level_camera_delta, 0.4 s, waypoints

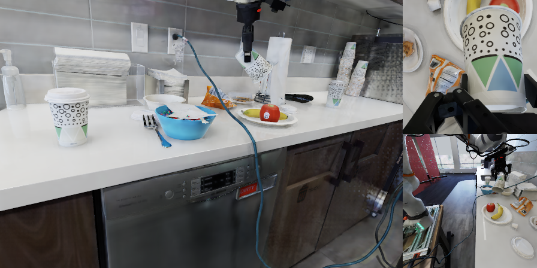R 159 18 836, 18 94 30, -15 33 -93, 67. Camera 247, 3 35 94, 100 -9 0

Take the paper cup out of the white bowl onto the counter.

R653549554498472453499
